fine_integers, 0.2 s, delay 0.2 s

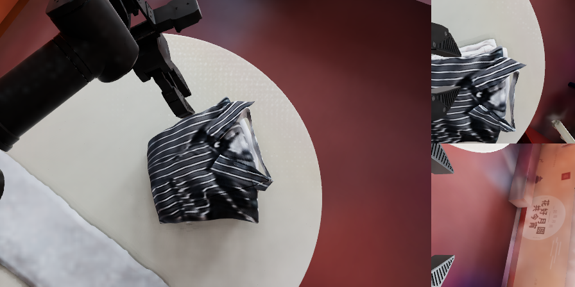R 478 -340 176, 77 21 -60, 26 -97 -1, 108. L 553 219 180, -5 -39 -92, -84 -49 25, 44. Camera 200 32 957, 35 12 -93, 33 -94 0
47789,-34028,17628,-26767,-3448,-13450,10780,55272,21947,17986,24164,-13240,2126,4402

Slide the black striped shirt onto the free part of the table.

47789,-34028,17628,-26767,-3448,-13450,10780,54843,21740,15420,24108,-13471,1371,4076
